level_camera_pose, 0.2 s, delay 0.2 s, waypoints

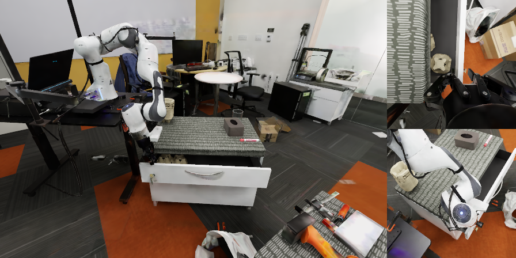R -236 625 782, 26 97 -1, -2 0 -100, 46. Camera 598, 0 47 88, 100 0 0
R441656446526597499498500400046

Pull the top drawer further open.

R441664445527596498495499400046
